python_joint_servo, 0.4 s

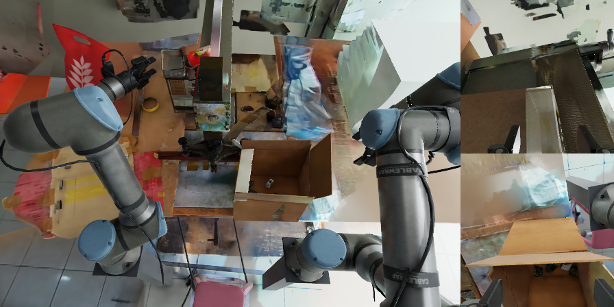R joints -90 -55 -104 -107 105 101, 239 -419 402, 5 24 -97, -98 19 0, 87. L joints -63 -112 -119 37 28 -68, 661 277 333, 83 -56 -9, -3 -20 98, 58. Camera -180 -42 1030, 53 -1 -85, 3 -100 3
right.servo_j([-1.577, -0.960, -1.823, -1.863, 1.833, 1.755])
right.gripper.move(0.087)
left.servo_j([-1.097, -1.947, -2.073, 0.648, 0.495, -1.182])
left.gripper.move(0.058)

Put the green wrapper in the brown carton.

left.servo_j([-1.124, -1.673, -1.981, -0.200, 0.578, -0.236])
